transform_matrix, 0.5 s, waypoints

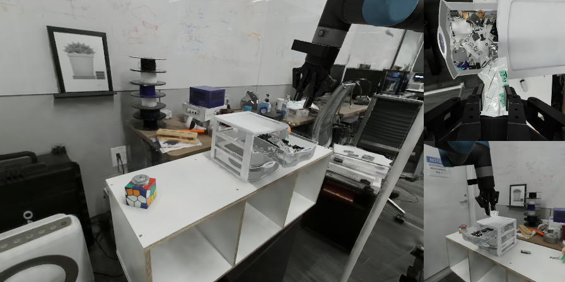R 595 -143 266, 16 -1 -99, 98 -10 16, 26. Camera 288 477 375, 70 -60 -39, -63 -77 7
matrix: 0.100 0.982 0.162 0.595 0.995 -0.099 -0.011 -0.143 0.005 0.162 -0.987 0.266; gripper: 0.026

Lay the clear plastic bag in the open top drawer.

matrix: 0.033 0.984 0.173 0.581 0.999 -0.033 -0.005 -0.108 0.001 0.173 -0.985 0.294; gripper: 0.000
